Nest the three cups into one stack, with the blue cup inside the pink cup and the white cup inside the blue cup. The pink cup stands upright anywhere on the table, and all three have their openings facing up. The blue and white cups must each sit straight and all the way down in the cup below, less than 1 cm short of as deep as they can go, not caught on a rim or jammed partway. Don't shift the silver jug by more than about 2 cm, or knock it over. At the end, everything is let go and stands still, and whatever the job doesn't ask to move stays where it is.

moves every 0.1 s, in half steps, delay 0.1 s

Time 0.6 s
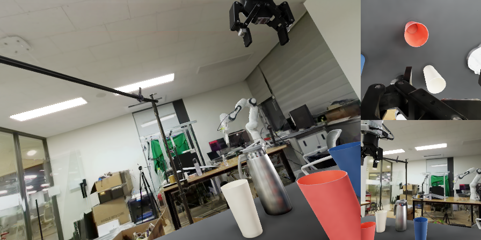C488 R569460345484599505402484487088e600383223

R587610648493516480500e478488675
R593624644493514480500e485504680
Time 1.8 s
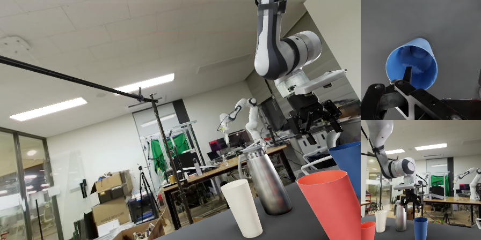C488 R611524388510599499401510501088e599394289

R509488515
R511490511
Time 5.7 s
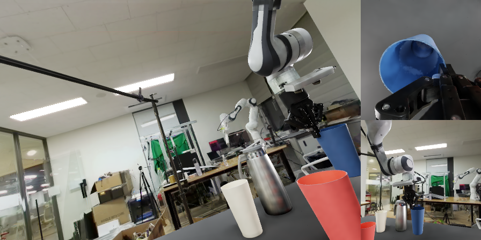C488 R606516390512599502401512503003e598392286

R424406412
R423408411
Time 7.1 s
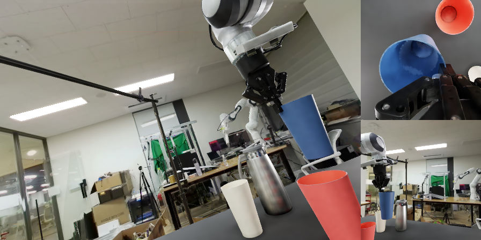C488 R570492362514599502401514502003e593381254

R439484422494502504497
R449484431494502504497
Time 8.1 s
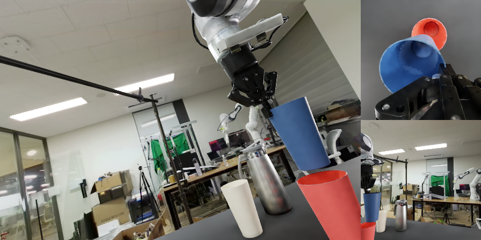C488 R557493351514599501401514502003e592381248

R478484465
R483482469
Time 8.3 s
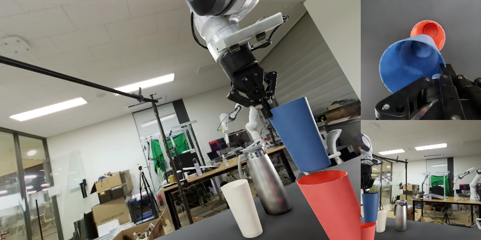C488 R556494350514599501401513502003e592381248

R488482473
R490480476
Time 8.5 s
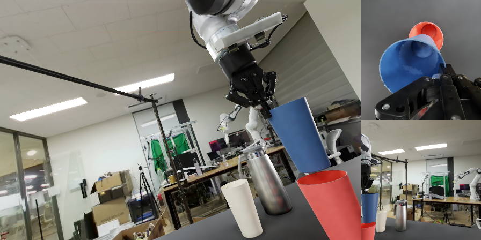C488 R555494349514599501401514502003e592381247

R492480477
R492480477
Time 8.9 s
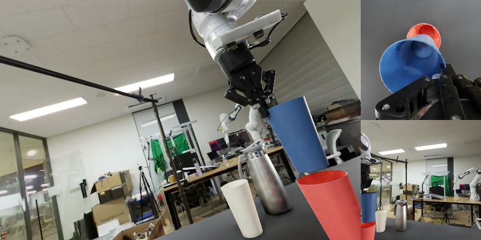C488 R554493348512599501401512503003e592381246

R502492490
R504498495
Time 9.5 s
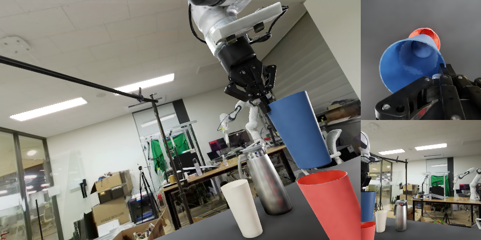C488 R554491346512599500401512503003e593381244

R498504504
R498502504
R498502504
R498502504
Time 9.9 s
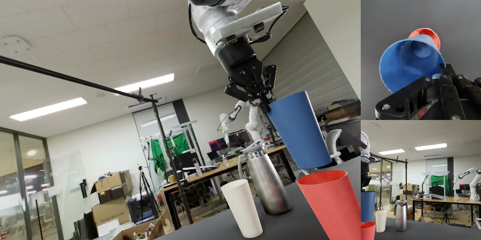C488 R554491345512599500401512503003e593381244

R498502504
R498502504
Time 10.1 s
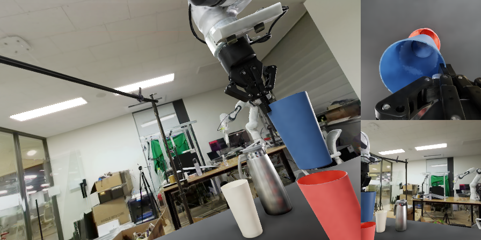C488 R554491345512599500401512503003e593381244

R498500504
R498498506
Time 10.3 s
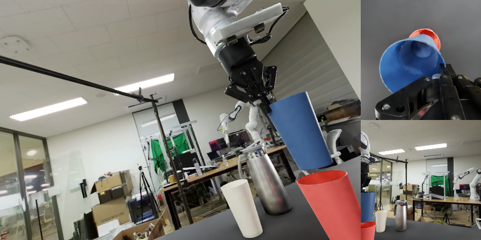C488 R554492345512599500401512502003e593381244

R498498506
R498498506
R498498504
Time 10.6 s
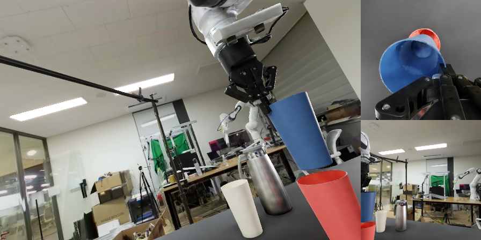C488 R554492346512599500401512502003e592381244

hold
hold
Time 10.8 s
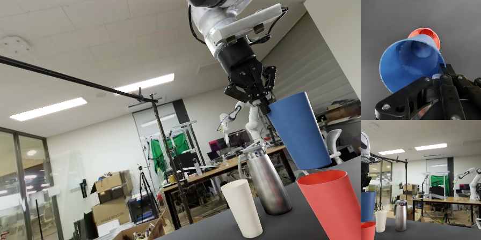C488 R554491346512599500401512502003e592381244

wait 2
R501528503
R501554503
R500580504499500497497
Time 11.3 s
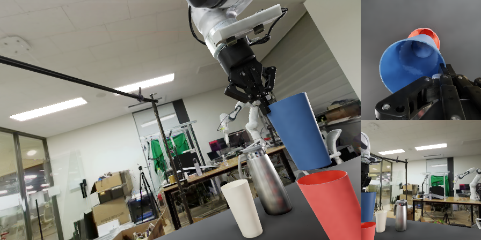C488 R554492346512599499401512502003e592381245

R503596503
R505602504
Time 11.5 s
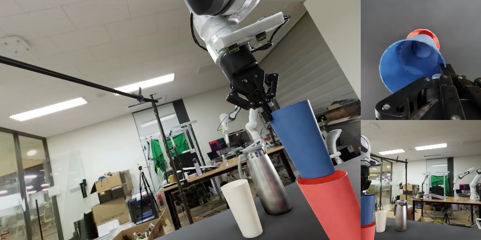C488 R553498346511599498401511502003e591381249

R507602503
R509598504506502496497
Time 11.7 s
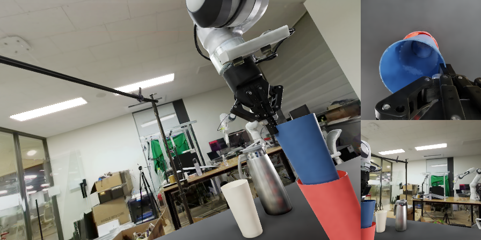C488 R553505346511599496401511501003e590381253

R510592502506502496497
R510568502506502496497
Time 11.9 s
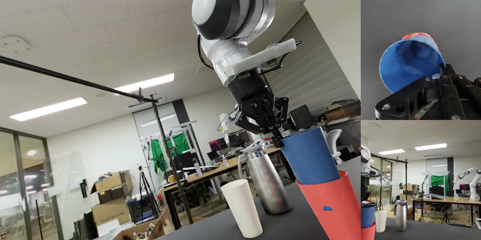C488 R553512346511599496401511501003e589382258

R510558502506502496497
R509548504508502497497
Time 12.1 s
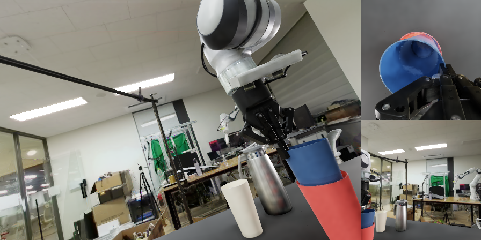C488 R553518346511599496401511501003e588383262

R510544502508502497497
R510540502508502497497
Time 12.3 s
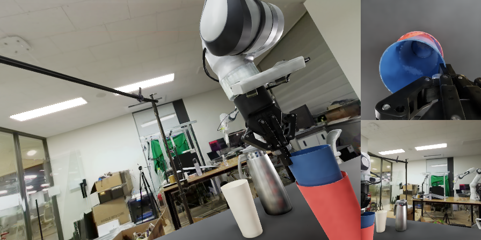C488 R553521346511599496401511501003e588384264

R511530500506502496497
R511526500506502496497
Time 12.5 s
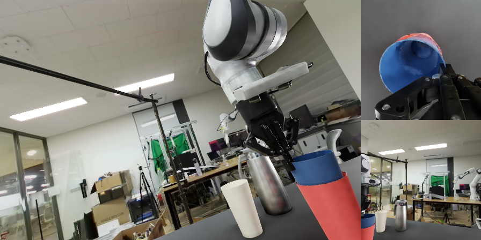C488 R553524346511599496401511502003e587384266

R510522502506502496497
R510522502508502497497
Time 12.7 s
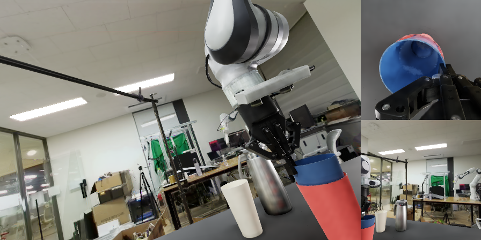C488 R553525346511599496401511502003e587385268

R508522501508500497497
R508524501508500497497
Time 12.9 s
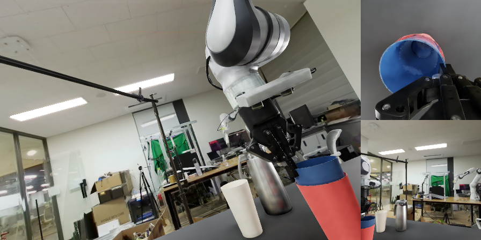C488 R553527346511599496401511502003e587385269

R509520499508500497497
R509516499505502498497
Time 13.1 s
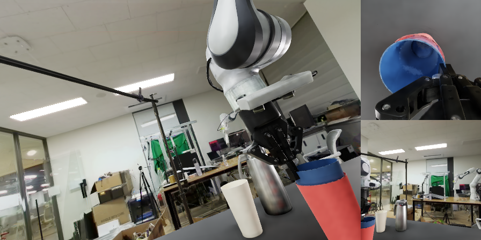C488 R553528346512599496401512501003e586386270

R509510499505502498497
R509504499507502499497
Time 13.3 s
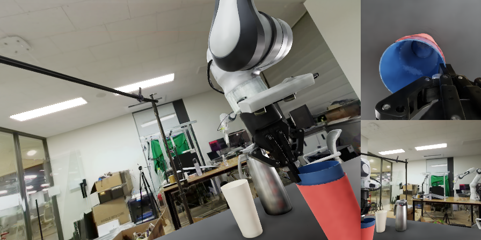C488 R553529346512599496401512501003e586386271

R506502500507502499497
R507502499507502499497
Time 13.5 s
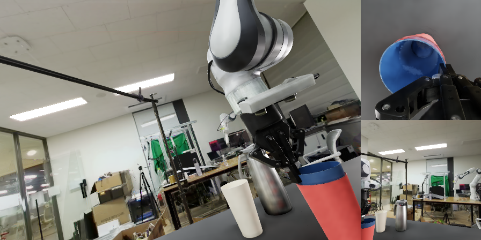C488 R553530346512599496401512502003e586386271

R507502499507502499497
R508502497505500498533
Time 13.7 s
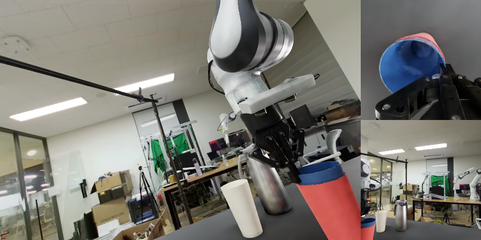C488 R553530347512599497401512502003e586386271

R506500496503500497533
R502496496503500499531
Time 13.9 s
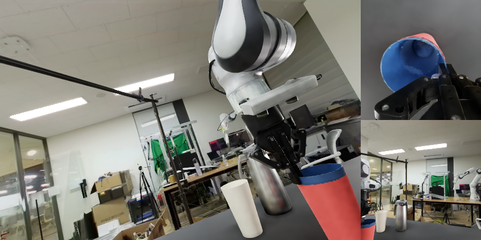C488 R554530347512599498401512502010e586386271

R499496497503500499522
R499494497500500500513
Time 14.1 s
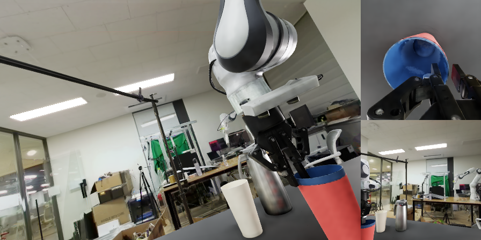C488 R554530347512599499401512503027e586386271

R502494496
R501496498
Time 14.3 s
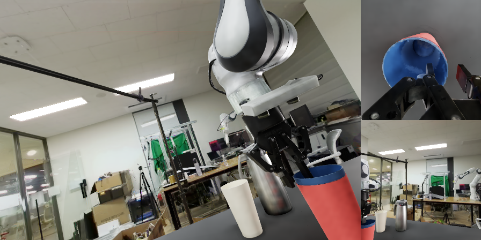C488 R554530347512599499401512503037e586386271

R502496496
hold
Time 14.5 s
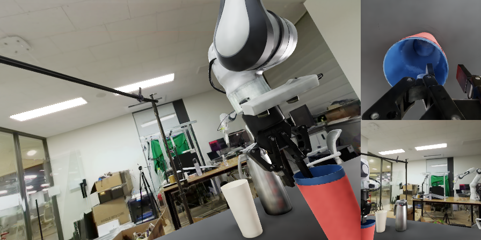C488 R554530347512599499401512503037e586386270

hold
hold
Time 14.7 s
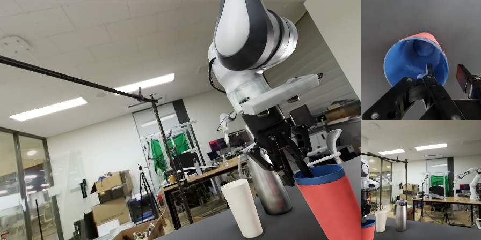C488 R554530346512599499401513503037e586386270

hold
hold
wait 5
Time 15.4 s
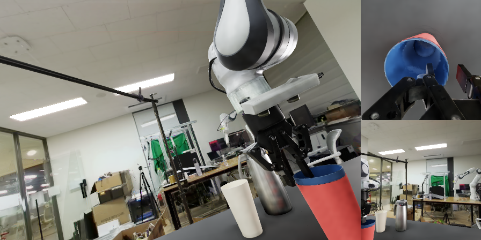C488 R554530346513599499401513503037e587386270

hold
hold
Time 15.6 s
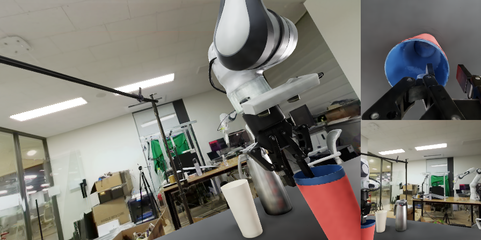C488 R554530346513599499401513503037e587386270

R497476503
R497454503
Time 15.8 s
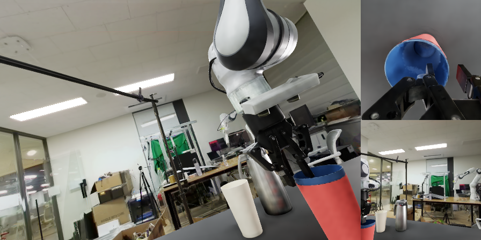C488 R554530346513599498401513503037e587386270

R494448508
R492450514
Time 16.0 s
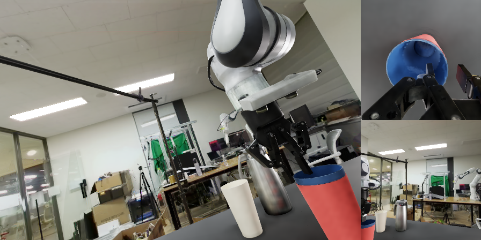C488 R554527346513599498401513503037e587385268

R482456533
R469462552
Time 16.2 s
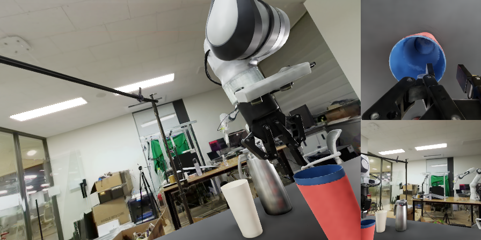C488 R553523347513599499401513503037e587384265

R459470572
R451480581
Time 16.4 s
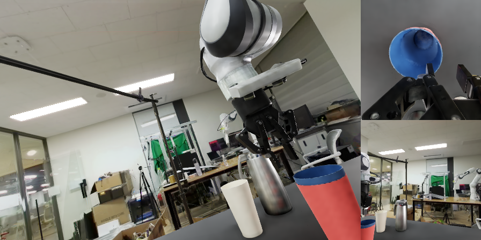C488 R552519350513599499401513503037e587384265

R446496588
R444510591
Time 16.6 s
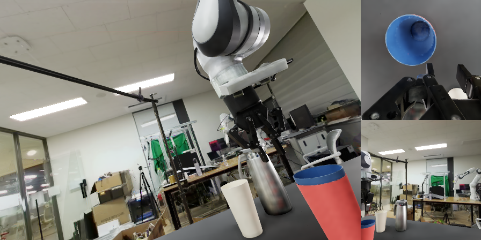C488 R549515355512599500401512503037e587385267

R442522595
R442530597
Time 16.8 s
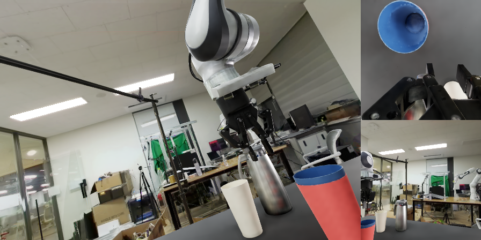C488 R545514360512599500401512503037e586386271

R442536597
R443540598
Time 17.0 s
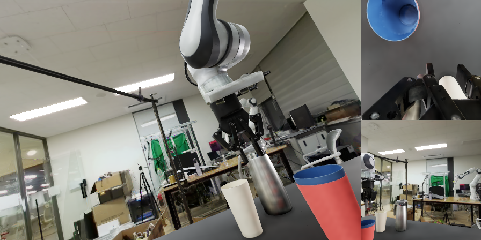C488 R542515366511599499401511503037e584388276

R445542598502500496500
R448544602502500494500
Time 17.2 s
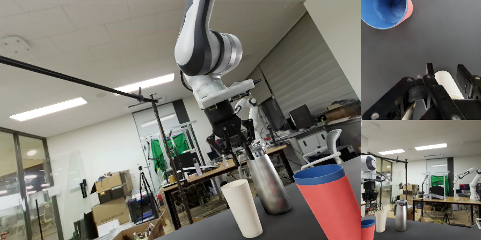C488 R537516371509600498400510502037e583391281

R450542603503500493500
R452542603503502493500
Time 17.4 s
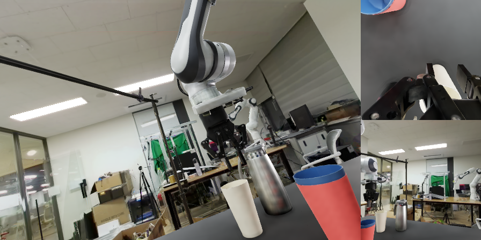C488 R533517377509600498400509501037e581395286

R455540601504502491500
R463538593504504491500
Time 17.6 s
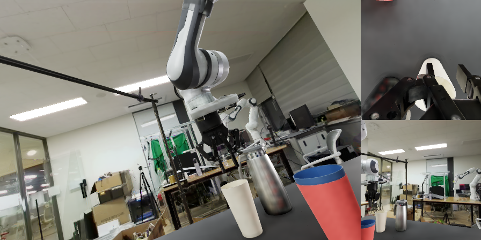C488 R530518382508600498400508501037e579398291

R469534583504504491500
R480532563504504491500
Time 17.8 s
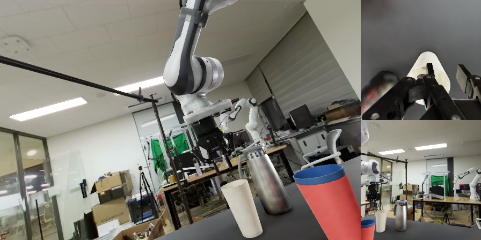C488 R527518387508600498400508501037e577402295

R485530557504504491500
R487528551504502491500
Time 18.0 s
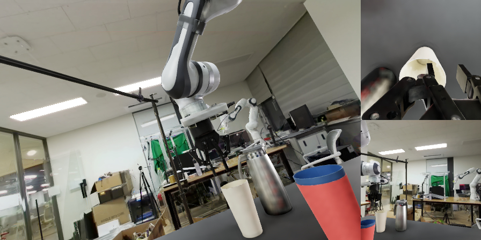C488 R525519390508600498400508501037e576405297

R491528548504502491500
R492528544505502489500
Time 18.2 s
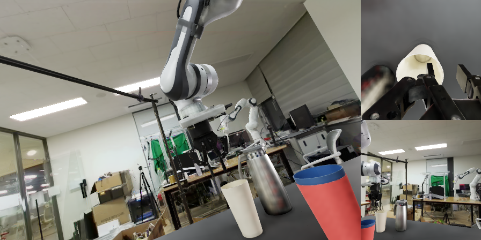C488 R523519392508600498400508501037e576407299

R493528543505502489500
R494528541505502489500
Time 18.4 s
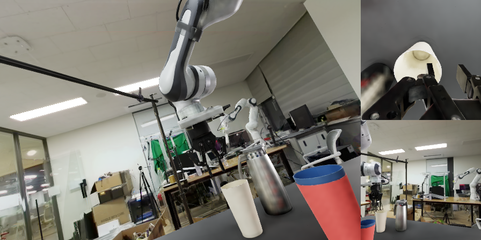C488 R522519394508600498400508501037e575408300

R494528541505502489500
R494530539504502491500
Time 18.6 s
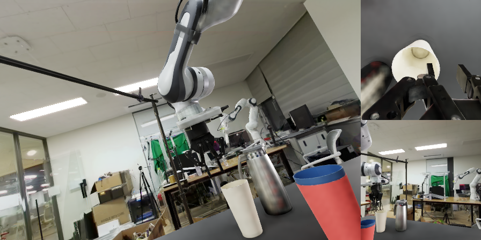C488 R521519396508600497400508501037e574409301

R499530534506502492500
R502530527506502492500
